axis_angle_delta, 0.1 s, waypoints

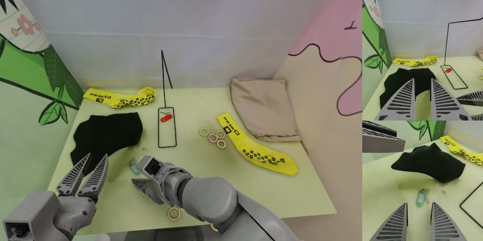R 417 126 49, 36 54 -76, 83 -56 -1, 57. L 431 235 155, 91 -7 -41, -8 -100 0, 37. Base. Head 0 54. Camera 289 34 586, 53 -8 -85, -5 -100 6

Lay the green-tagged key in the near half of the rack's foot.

right position: 0.5 0.4 -0.7; rotation: -0.56 0.29 0.78 1.1; gripper: 5.8
left position: -1.0 0.7 -0.3; rotation: -0.09 -0.35 0.93 1.0; gripper: 3.8
